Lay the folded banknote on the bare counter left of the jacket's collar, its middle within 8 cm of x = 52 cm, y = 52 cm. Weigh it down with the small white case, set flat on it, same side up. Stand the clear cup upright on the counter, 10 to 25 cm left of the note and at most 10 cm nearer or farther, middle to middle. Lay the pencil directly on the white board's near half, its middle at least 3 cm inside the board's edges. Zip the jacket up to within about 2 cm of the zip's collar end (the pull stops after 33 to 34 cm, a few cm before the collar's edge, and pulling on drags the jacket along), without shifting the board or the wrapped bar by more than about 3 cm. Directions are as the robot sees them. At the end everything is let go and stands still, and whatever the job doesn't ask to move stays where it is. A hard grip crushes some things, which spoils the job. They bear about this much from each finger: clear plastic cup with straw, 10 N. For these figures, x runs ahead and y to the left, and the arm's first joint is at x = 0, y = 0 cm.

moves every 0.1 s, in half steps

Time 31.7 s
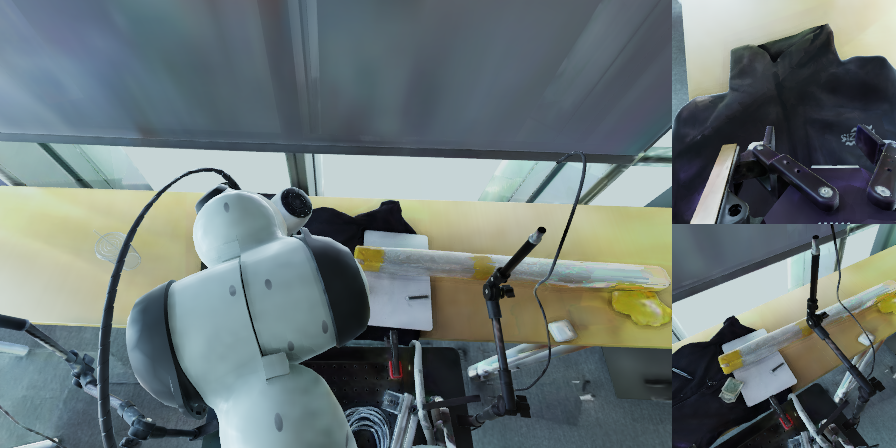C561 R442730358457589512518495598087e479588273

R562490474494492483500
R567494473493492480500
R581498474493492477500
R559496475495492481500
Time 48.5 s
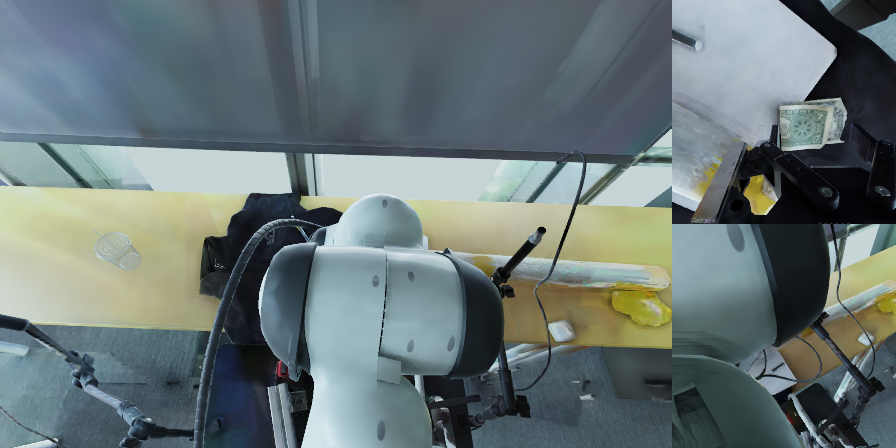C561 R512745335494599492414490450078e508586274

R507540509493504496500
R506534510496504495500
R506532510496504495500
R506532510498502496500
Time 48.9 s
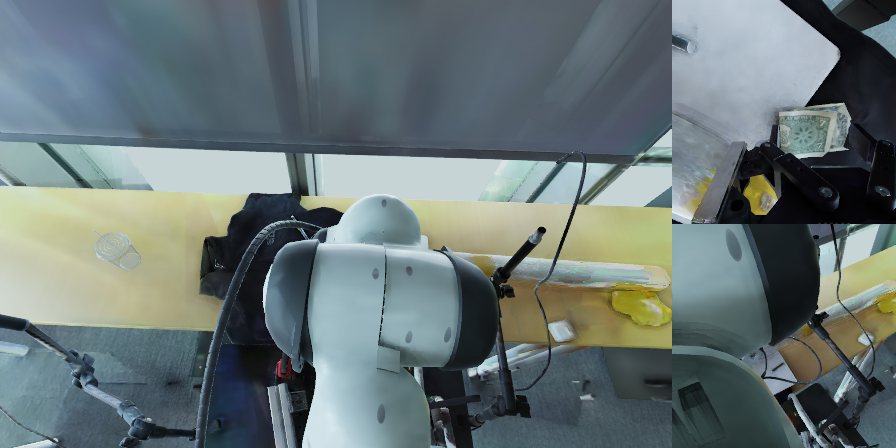C561 R512749334494599490414489450078e508589276

R506530510
R506528510
R506528510
R506524510
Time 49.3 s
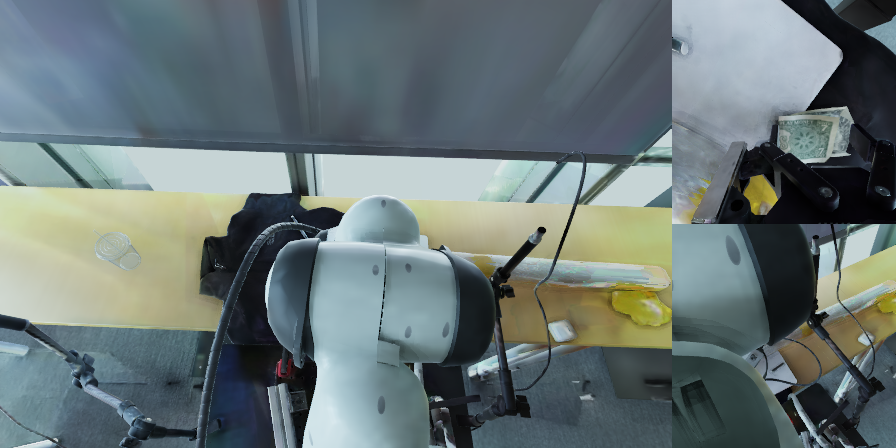C561 R512751334494599490414489450078e508590277

R506520510
R506518510
R506516510
R504514512
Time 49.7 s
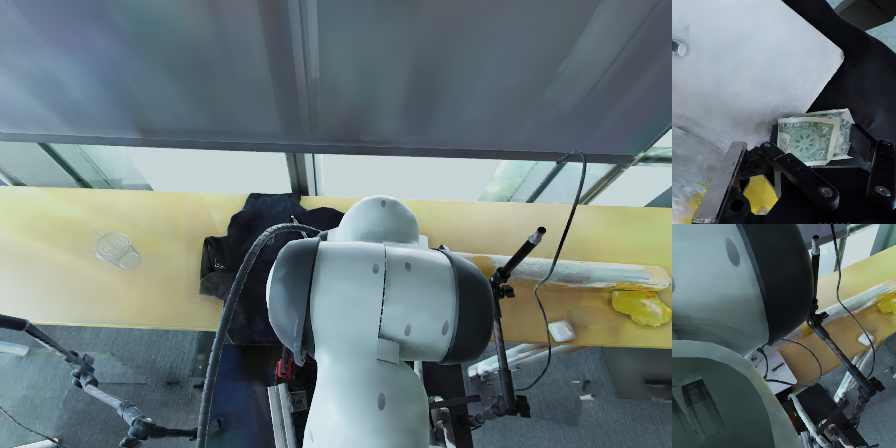C561 R512752334494599490414490450078e508591277

R504514512
R504512512
R504512512
R506512510
R505510508
R502506504
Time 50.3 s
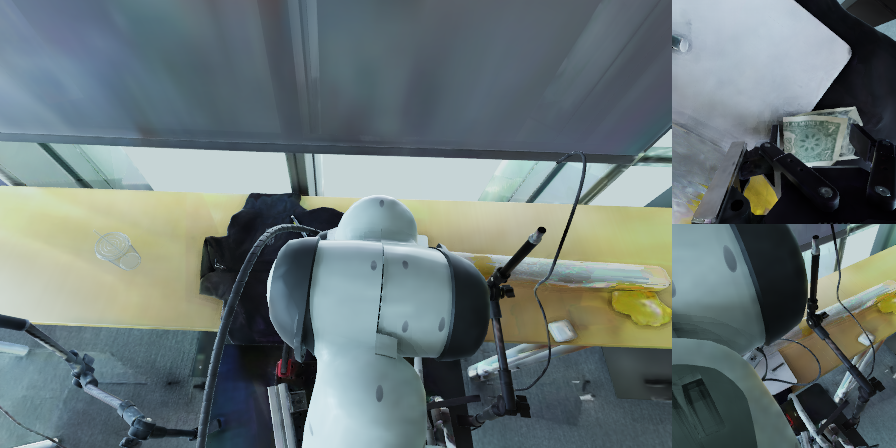C561 R512753335495599490414491451078e508592278

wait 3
R499496497
R499496497
R499496497
R499496497
R499496497
R499496497
R499496497
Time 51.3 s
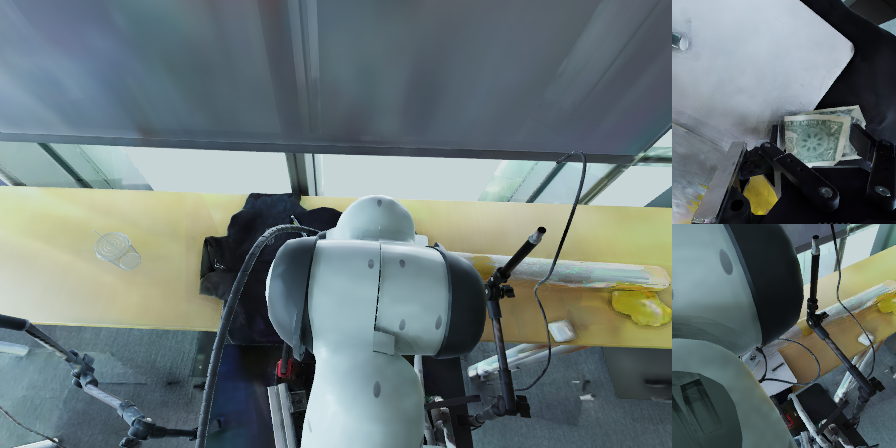C561 R512754335495599490413491451078e507593279

R499496497498500499468
R499498497498500499468
R499498497500500500470
R496502495498500499480
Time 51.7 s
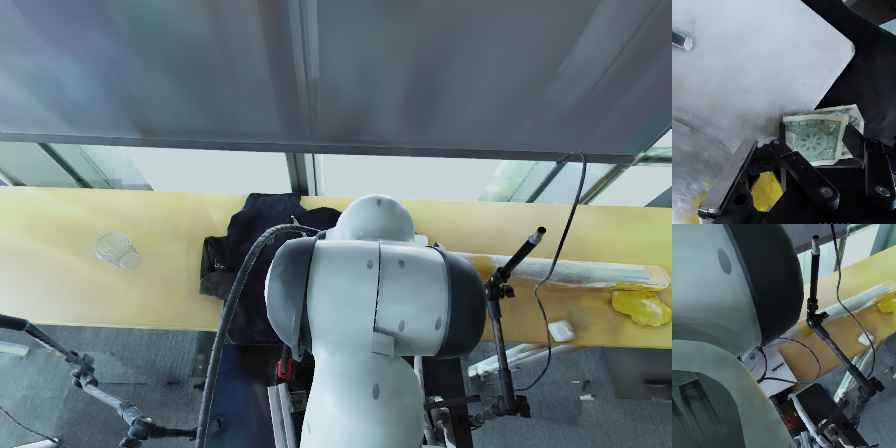C561 R513753336496599490413491451064e507592279

R497480498500500500482
R500458500500500500482
R502436504500500500482
R504418505
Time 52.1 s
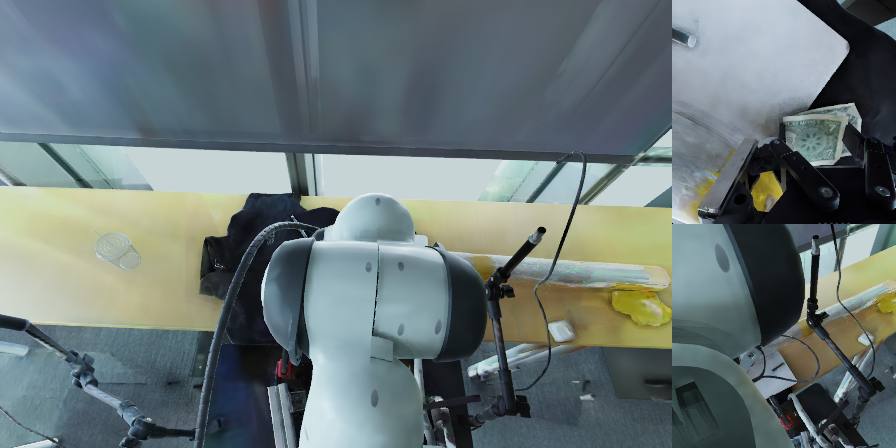C561 R512750337496599489413491451064e507590277

R504432500
R504452493
R504476489
R503490488
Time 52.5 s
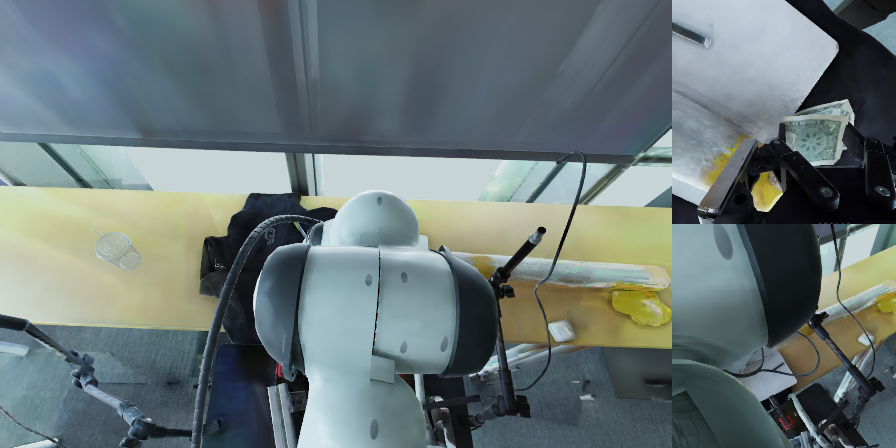C561 R512743337496599489413491451064e506586274

R503496490
R504496493
R504494498
R503494499
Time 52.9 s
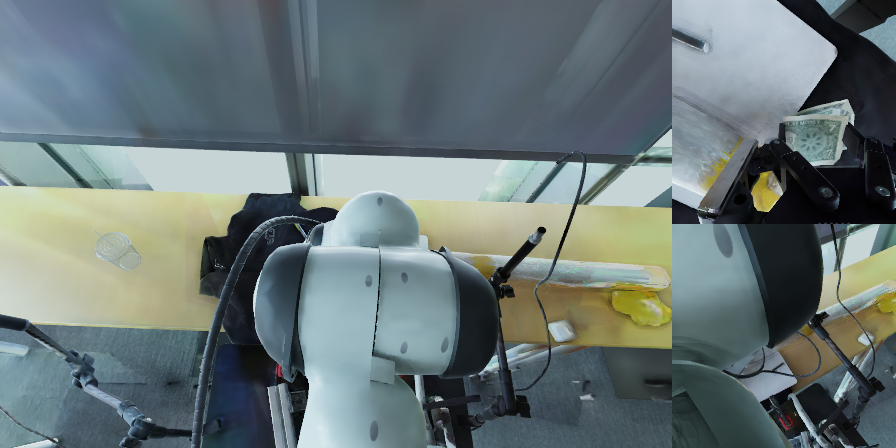C561 R513743336496599489413491451064e506586273

R502494501
hold
hold
hold
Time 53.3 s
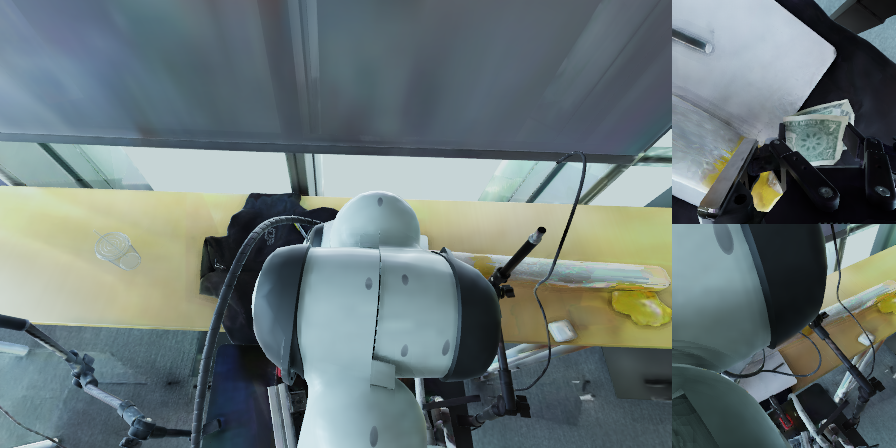C561 R513742336496599489413491451064e506585273

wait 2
R478492506
R457482509502496501490
R430472512502492501490
R410464514502490501490
R402462512502490501490
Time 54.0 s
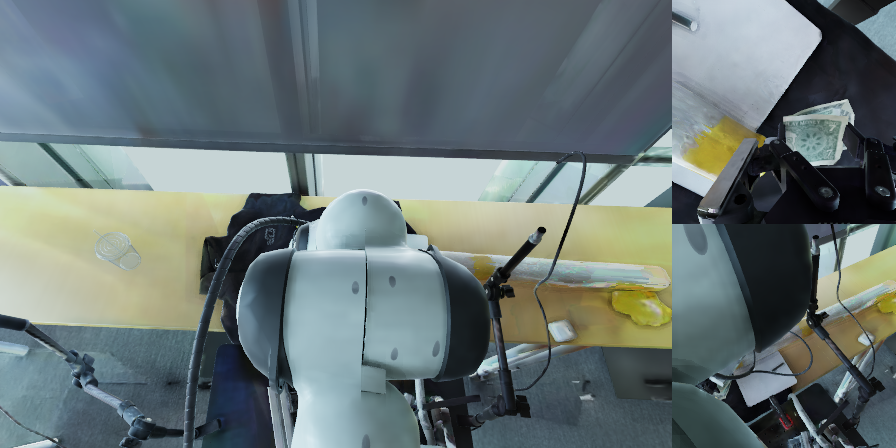C561 R504739339496600491415492448064e503583272

R402462509500490500490
R404466505500490500490
R405468506498490499490
R433478502498494499490
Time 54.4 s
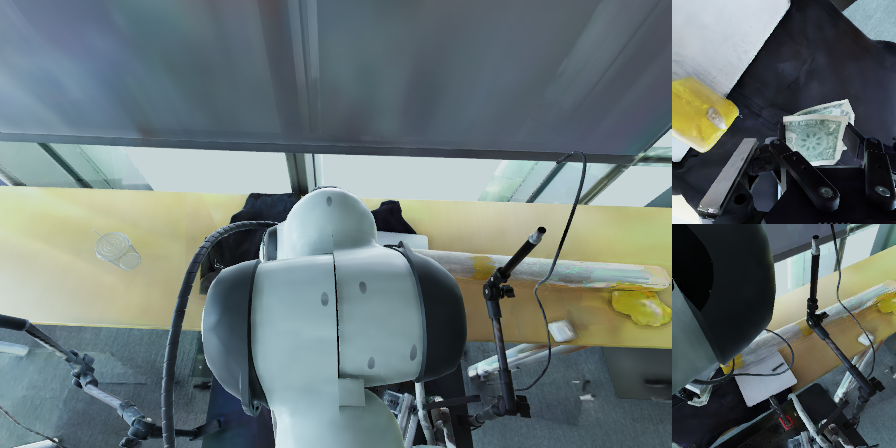C561 R490734341497600493418494443064e497581269

R432480504497494501490
R429482506497492501490
R415482510497490501490
R431486510497492501490
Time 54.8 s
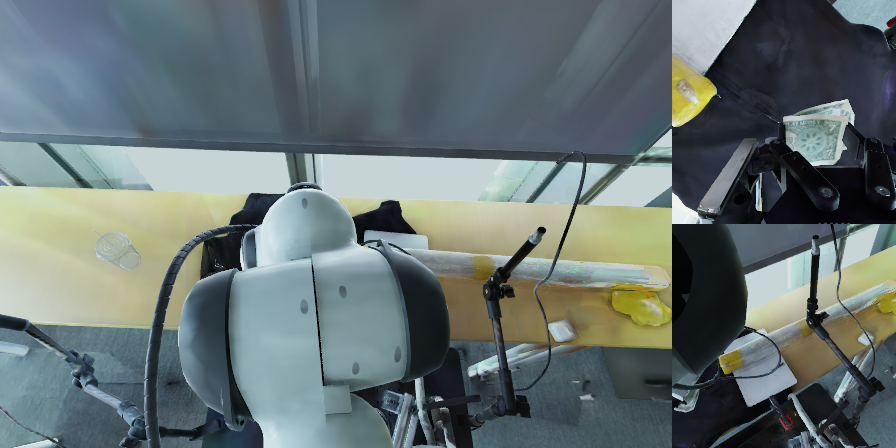C561 R479732341497600494420494440064e493580268

R426488514498492499490
R423492517498492499490
R411492521498492499490
R429496518497494501490
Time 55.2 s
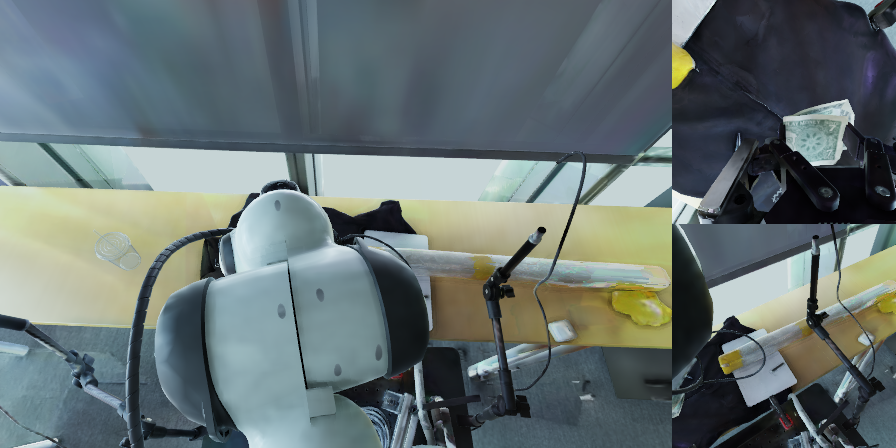C561 R468730342498600495423495436064e489580268

R423500519497494501490
R422504521496492500490
R408508525497490498490
R426512523497492498490
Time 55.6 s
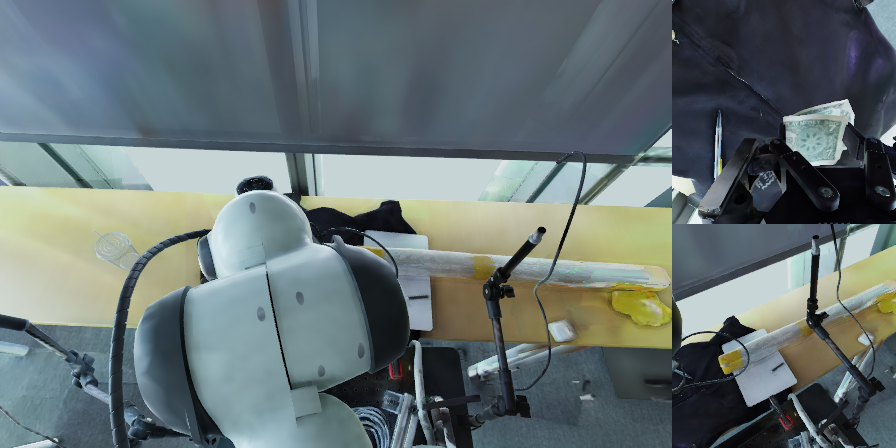C561 R457728344498600496426496433064e485580267

R420516525498494499490
R417516525497492501490
R407516526497492501490
R426516523496494500490
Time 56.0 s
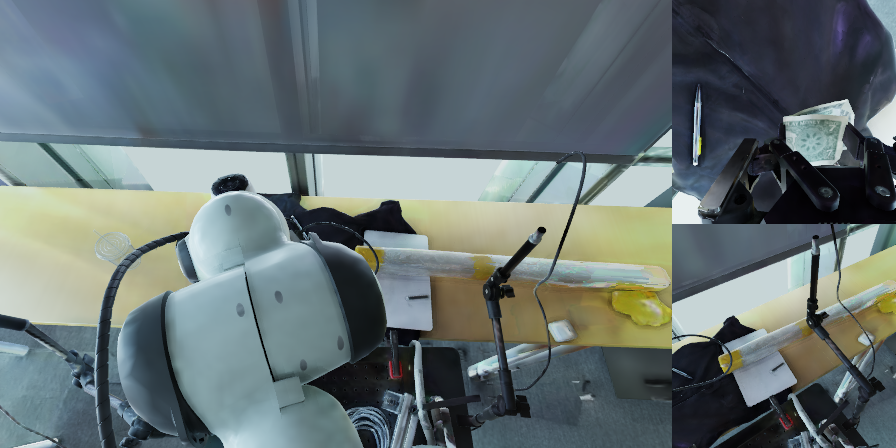C561 R446727346498600497428497430064e481582268

R421516523497494498490
R416516524497492498490
R405516527498490499490
R421516523496492500490
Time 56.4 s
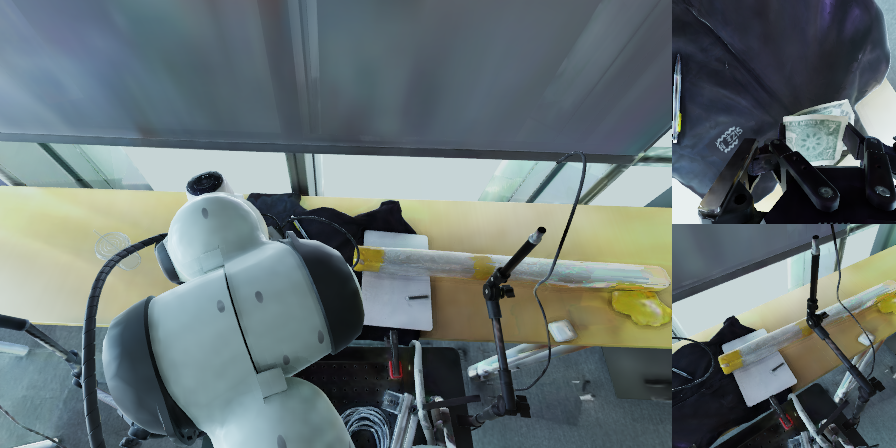C561 R435727347499600498431498427064e477585269

R418516524496494500490
R417516525497492498490
R405516527498492499490
R421518523498494499490
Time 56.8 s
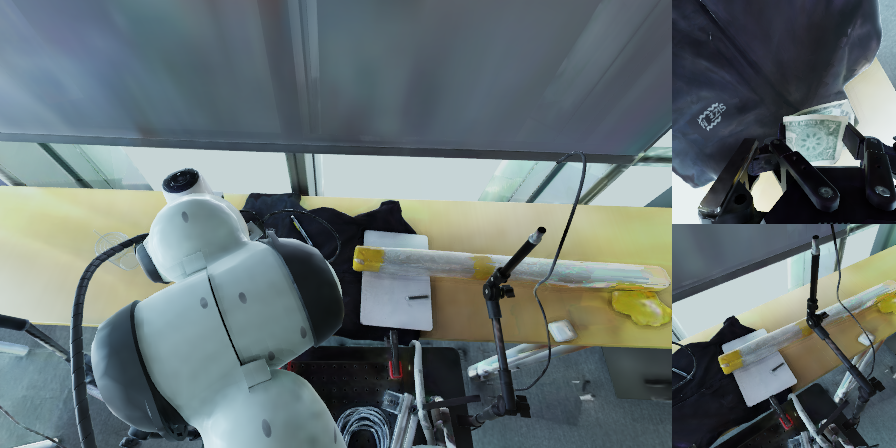C561 R424726349499600499434498425064e472588271

R417518523498494499490
R414518523497492498490
R405518527497490498490
R421518523497494498490
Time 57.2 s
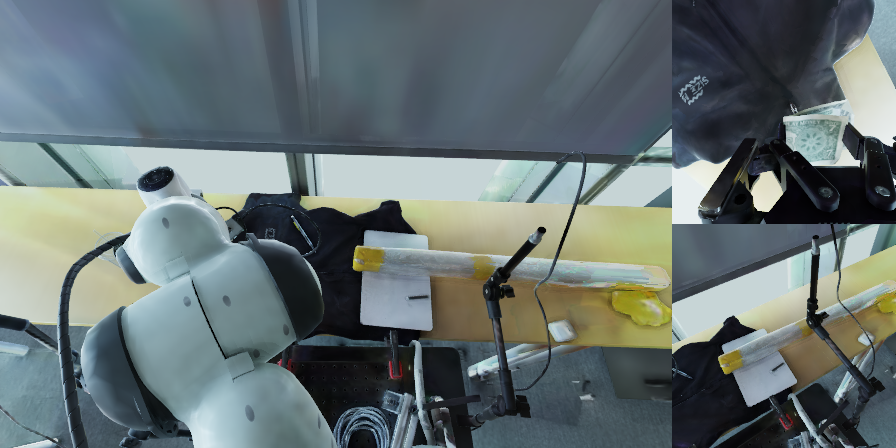C561 R412726351499600499438499422064e468592271

R417522523498494499490
R413524525498492499490
R403524526498490499490
R421522523497492498490
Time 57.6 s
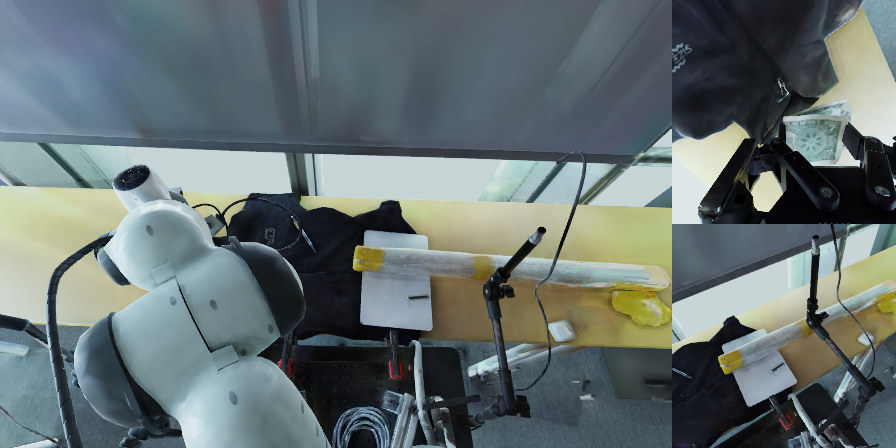C561 R401726353500600501441500419064e463597273

R419534522497494498490
R417544523497492498490
R406554525498492499490
R425550520498494499490
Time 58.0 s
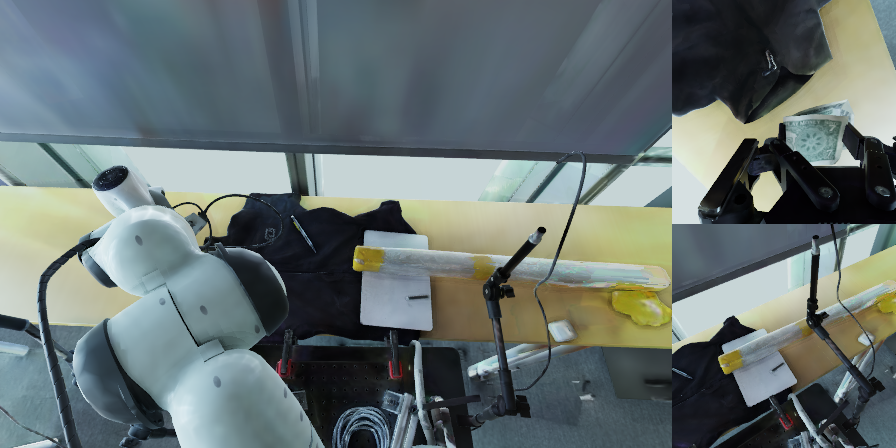C561 R390729354500600501444501417063e458605274

R438570519
R452586518
R458602517
R467586516
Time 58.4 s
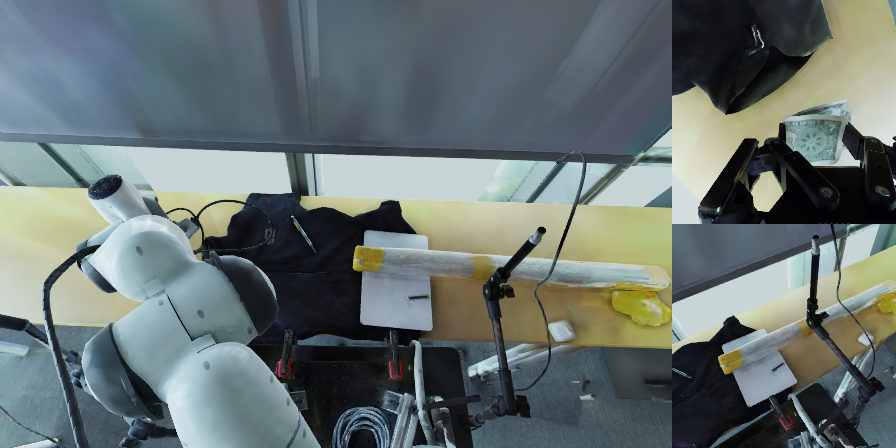C561 R384738355500600501445501416063e454614276

R473584514
R478578513
R481572512
R484568511
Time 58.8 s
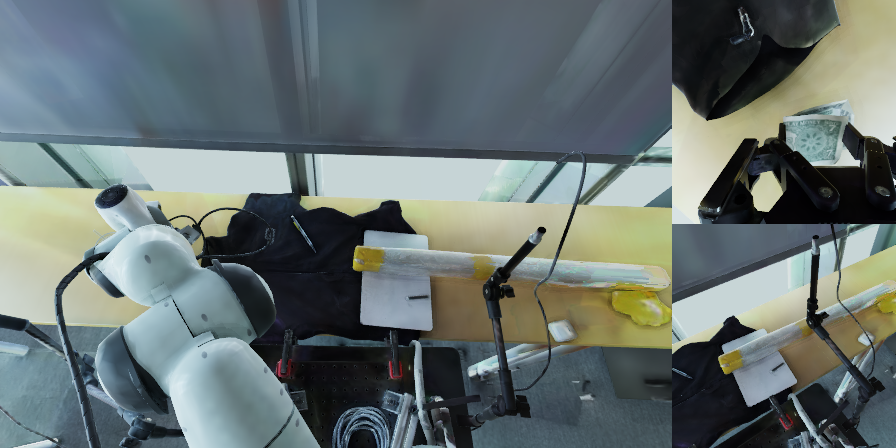C561 R382747356500600500445500416063e452623277

R487554511
R488548509
R489544510
R490542508
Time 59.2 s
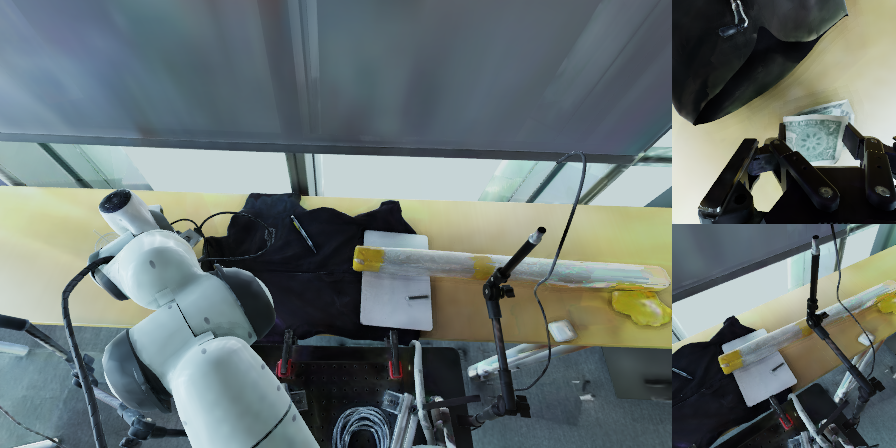C561 R381751356500600501445500416063e451628278

R491542507
R494536506
R494536506
R495536504
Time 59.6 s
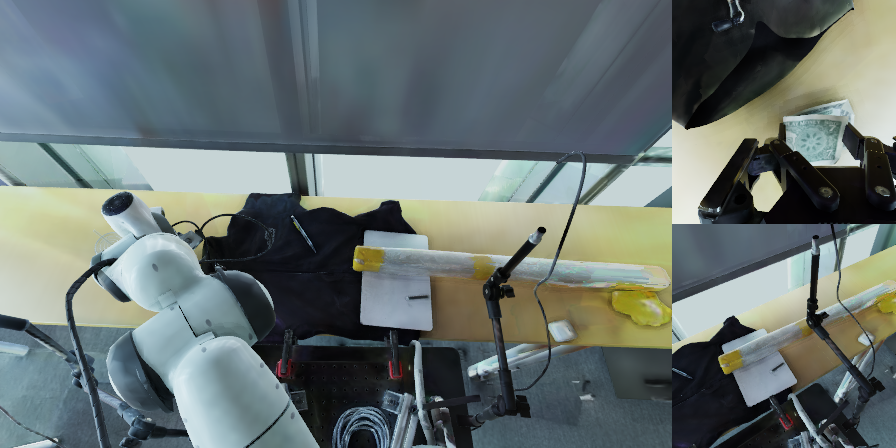C561 R381754356500600501445500416063e450631278

R495532504
R495530504
R495526504
R495524504
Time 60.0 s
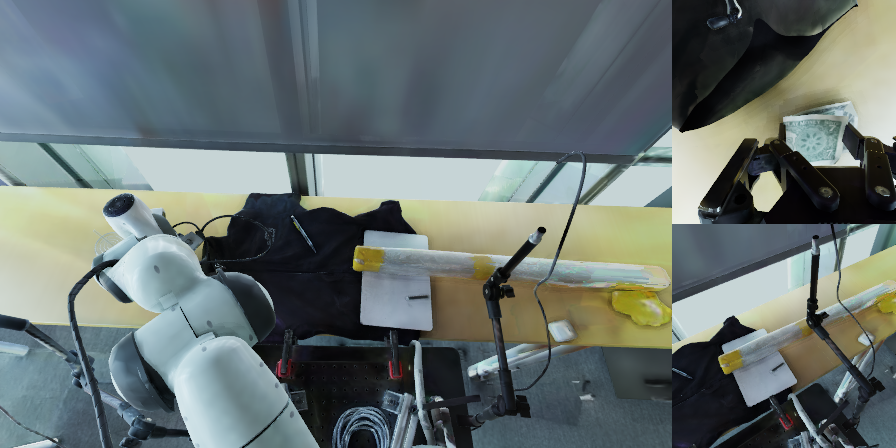C561 R381755356500600501445500416063e450632278

R496522502498500499520
R496522502498500499520
R496522502498500499520
R496522502498500499513
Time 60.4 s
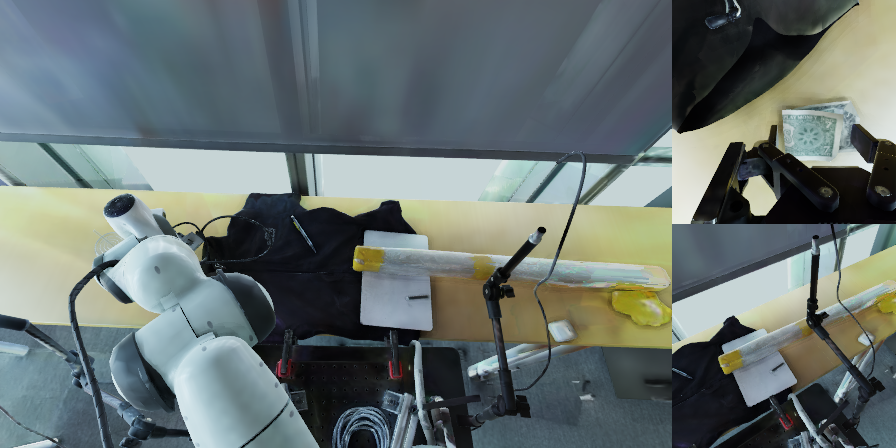C561 R381756356500600500445500416082e450633278

R496518502
R494510506
R494502506
R497494505
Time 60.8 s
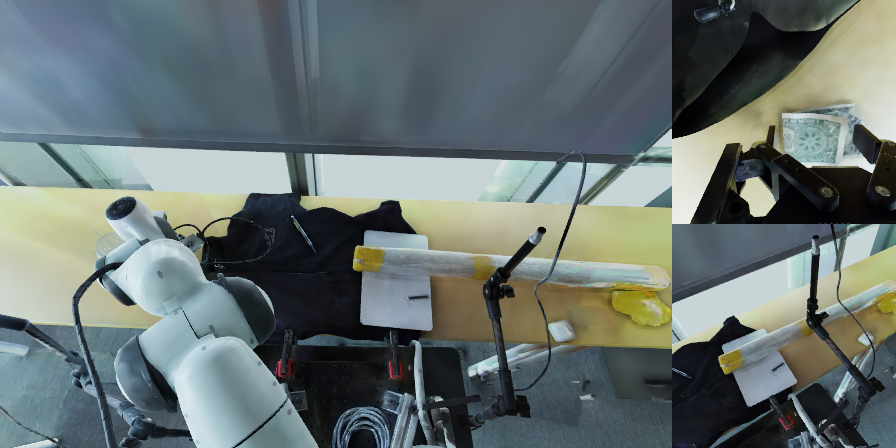C561 R380759357501600500445501416084e449636278

R498494503
R500494500
R501498498
R500500496
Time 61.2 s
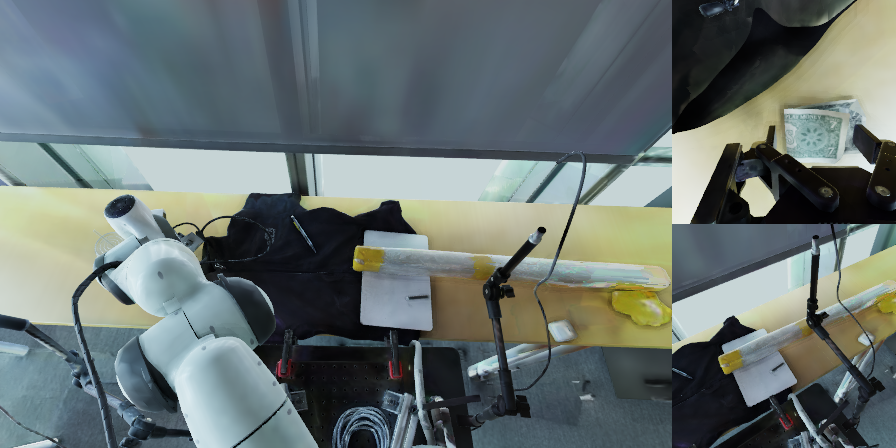C561 R380758357500600500445501417084e449637278

R500500496
R500500496
R502500497
R502500497
R502500497
R502500497
R502500497
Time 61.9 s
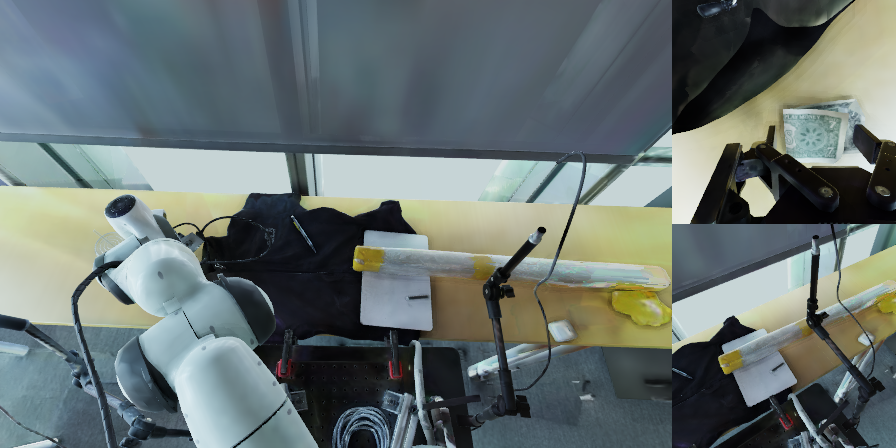C561 R380758357500600500445500417084e449636278

R505476496
R507450497
R517408499
R527370498
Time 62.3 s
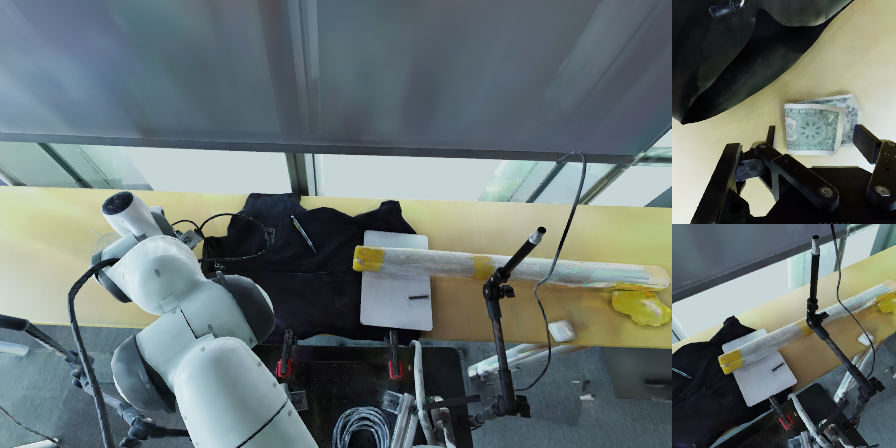C561 R380753358500600501445501416084e450632278

R562360502498504499500
R595362505497508498500
R615402506497512498500
R622438503497512498500
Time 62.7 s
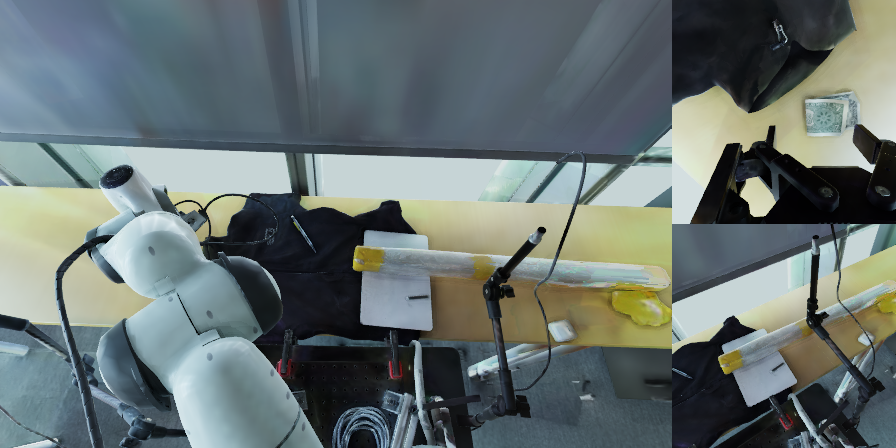C561 R390736363500600501441501419084e455617278

R617466500496512500500
R579484493497508501500
R571490498501508503500
R570490504502510504500
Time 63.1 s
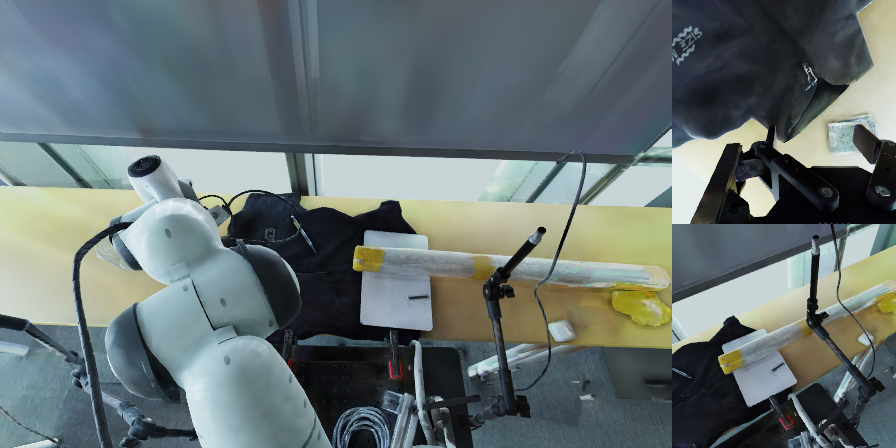C561 R404734364502600499437500422084e461610279

R580488510502512504500
R564486510502508504500
R567484512502508504500
R569486513502508504500
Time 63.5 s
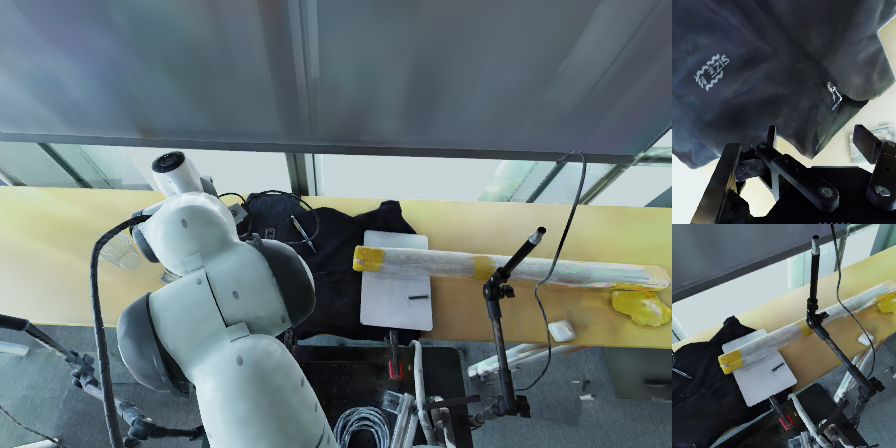C561 R416734367501600498433500426084e466607280

R580488515503510502500
R561488511503508502500
R564492510503508502460
R566494511502508504460
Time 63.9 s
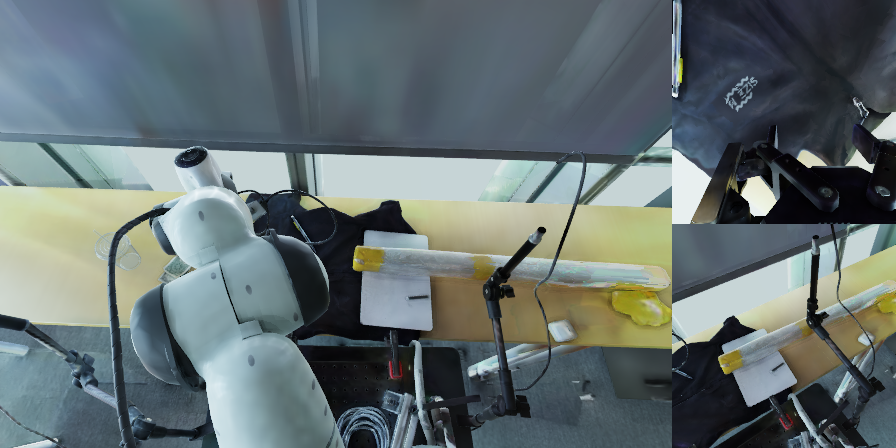C561 R427735370502600498429500430077e470605281

R577496516502510504460
R560494513502508504460
R563498515504508505470
R563500515504508505480
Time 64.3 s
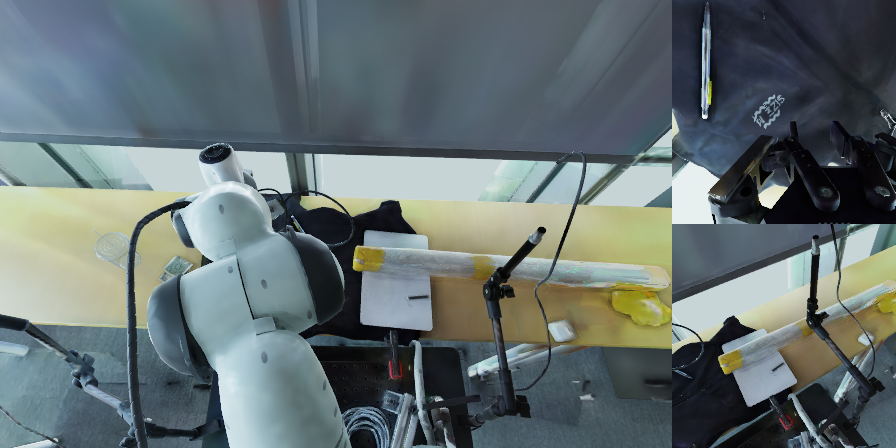C561 R438736373501600498425500434037e474605282

R574504516505510503490
R557500513503508502500
R559502514503508502500
R562504516502508504500
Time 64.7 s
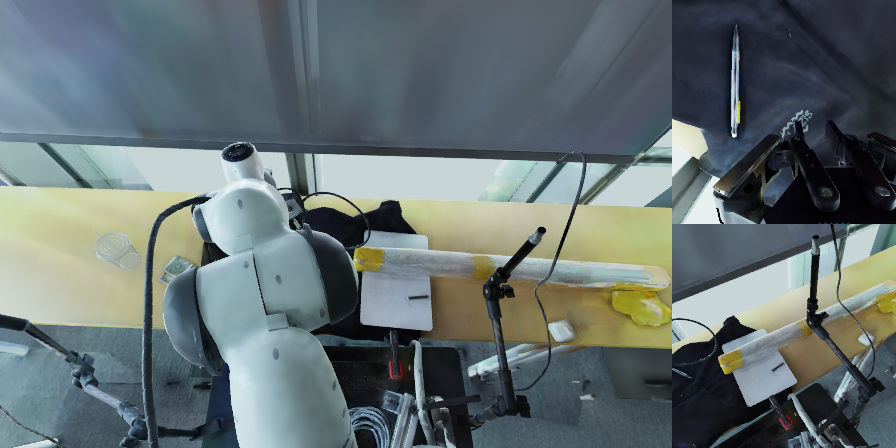C561 R449737376502600498422500438031e478605283

R572508520504510505500
R555506517505508503500
R559510519505508503500
R552512519503506502500
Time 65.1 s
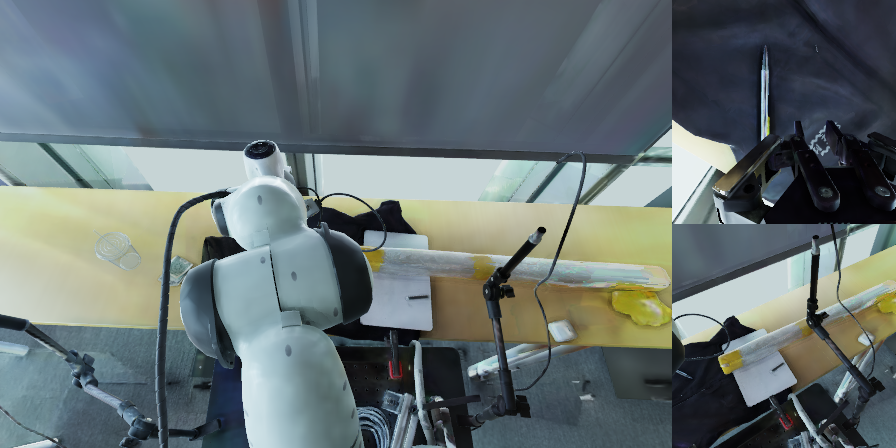C561 R460738378502600498418500442031e482605284

R549512520503506502500
R546514520505506503500
R534512520505504503500
R525512520505504503500
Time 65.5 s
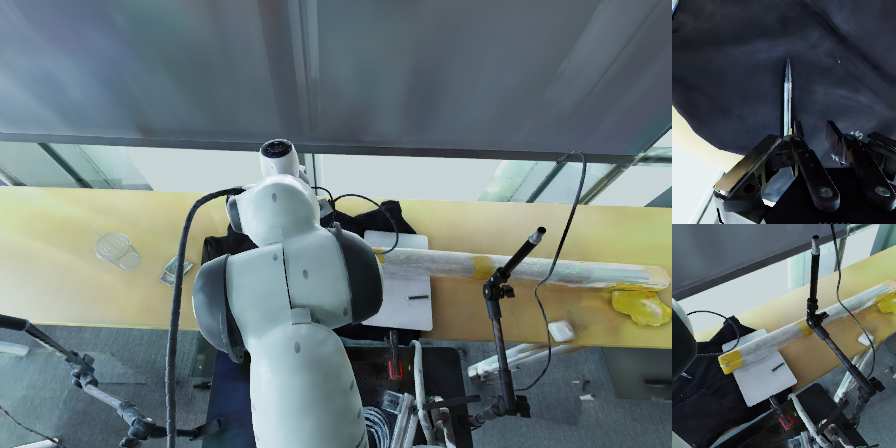C561 R469739379502600498416500445031e485605285

R518512517505502503500
R513510517
R512510519505502503500
R512508519
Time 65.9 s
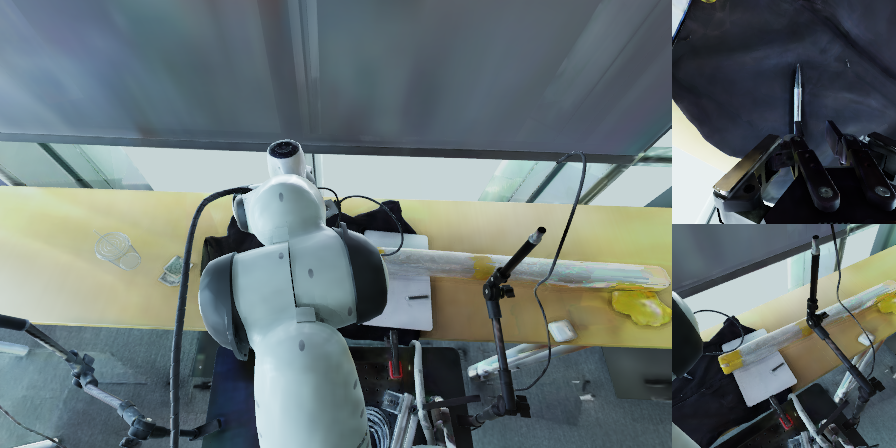C561 R472740380502600498415500447031e486606286

R511508521
R511508521505502503500
R507508520
R499508521
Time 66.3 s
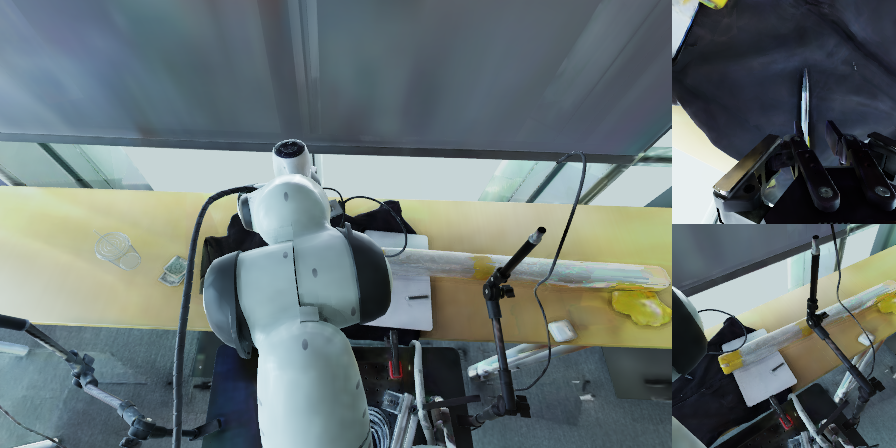C561 R475741380501600498415500448031e487606286

R495506520
R493506519
R493506519
R493506519
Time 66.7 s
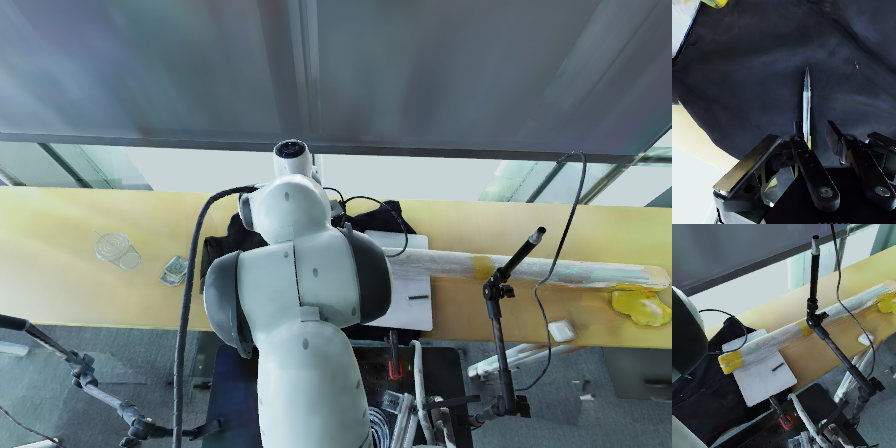C561 R475741381501600499415500448031e487606286

R493506516
R494504510
R494502506
R496500502
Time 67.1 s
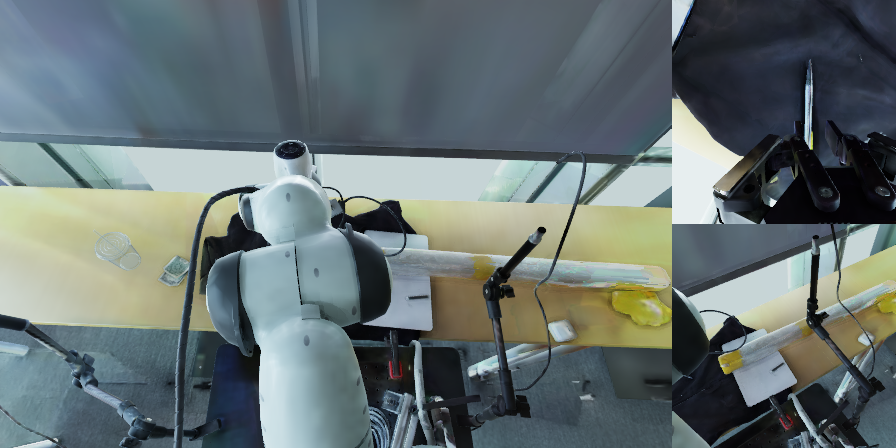C561 R474742382500600500415500448031e487607287

hold
hold
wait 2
R499512502498498499500
R498524508
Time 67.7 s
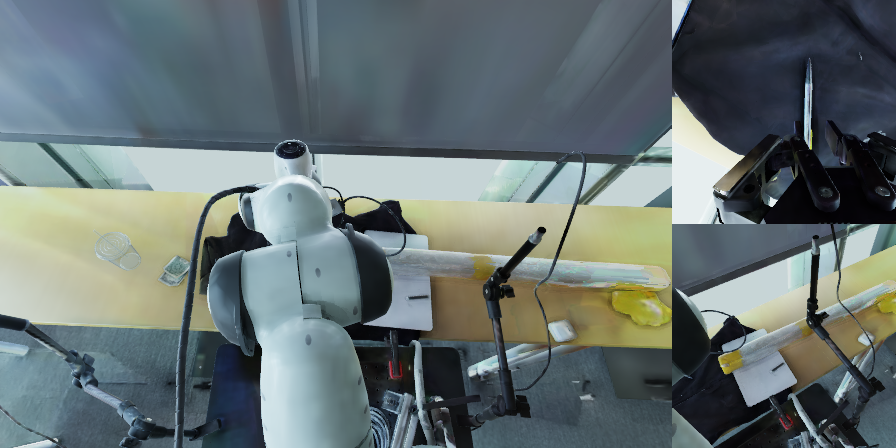C561 R473742383500600500415500447031e488608287

R498536508
R499544506
R500546504
R501544505
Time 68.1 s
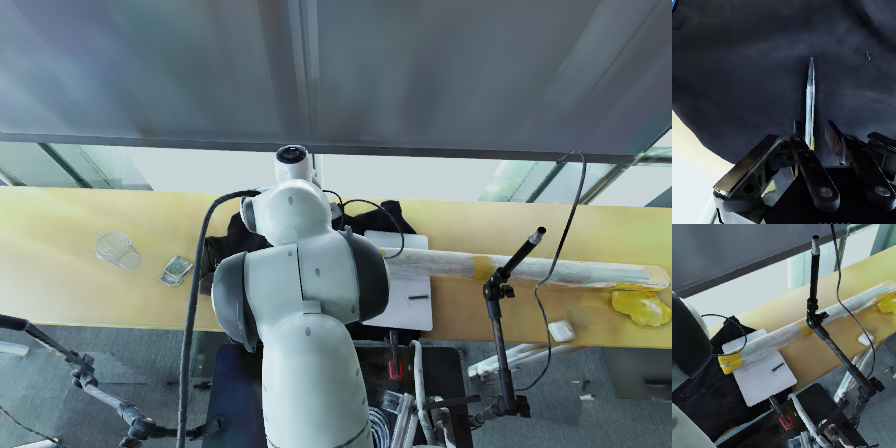C561 R473748383500600499415499447031e487612289

R500538507
R500532507
R501524505
R501518503
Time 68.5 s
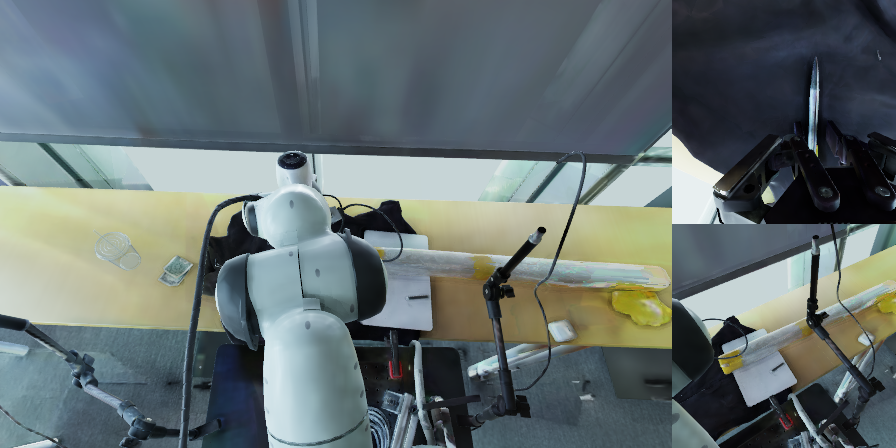C561 R473752383500600499415499447031e487616290

R501512503
R501508503
R502504501
hold
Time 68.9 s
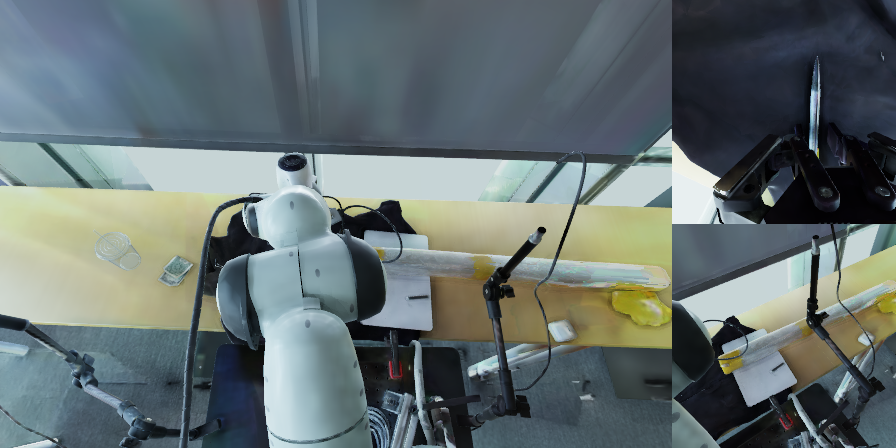C561 R473754383500600499415499447031e487617290

R502502501501498498468
R503504499501498498468
R503504499500498500471
R501502498500498500481
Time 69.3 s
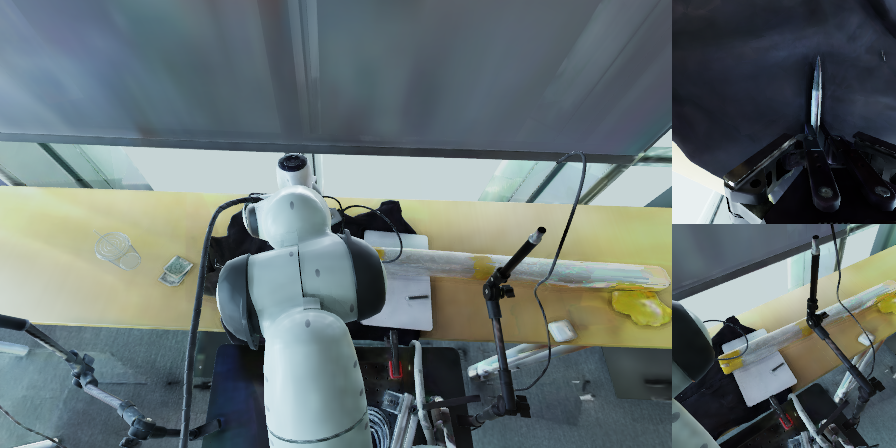C561 R473754383500600499415499447009e487617290

R503502499500498500490
R500500500501500498492
R500478500501500498492
R500456500501500498492
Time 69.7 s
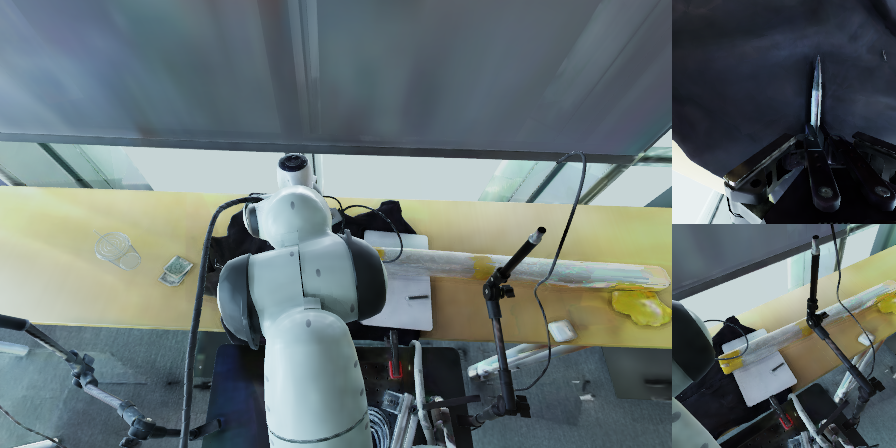C561 R473754383500600500416500446009e487616290

R501434498
R501416494
R503428488
R504448474
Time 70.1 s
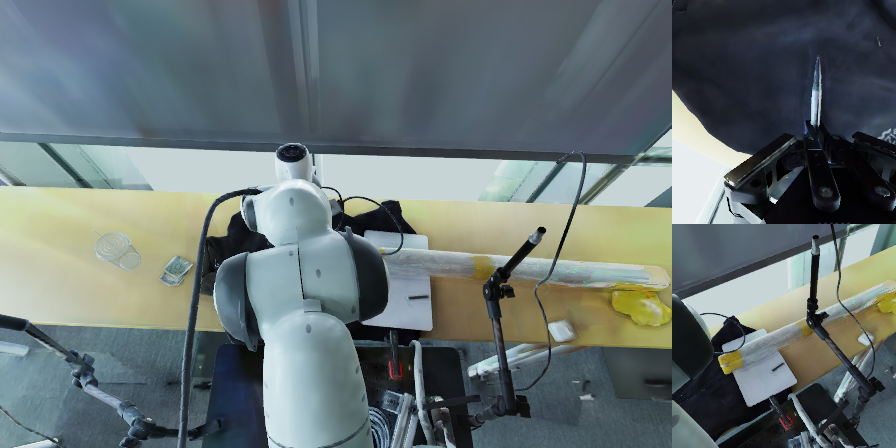C561 R473746387499600503416501446009e487613289

R505470468494500499492
R506484466492500498492
R505488468494500499492
R505486473494500499492
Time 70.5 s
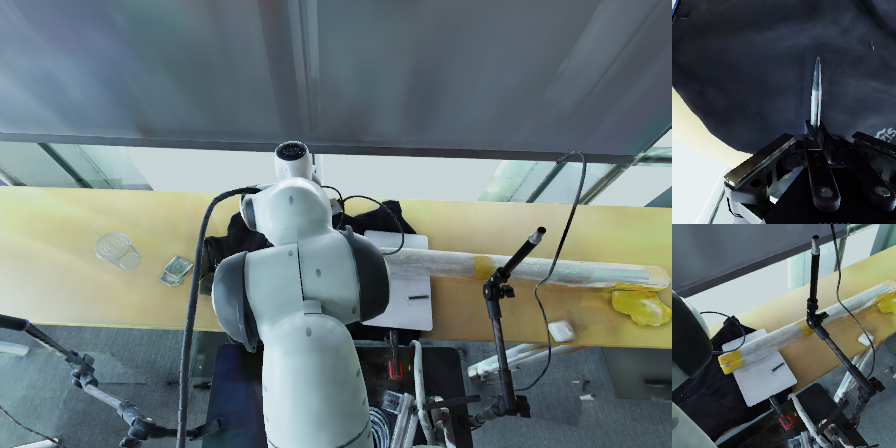C561 R473745385499600502416500446009e488611288

R504484477
R503486483
R502490489
R500496496
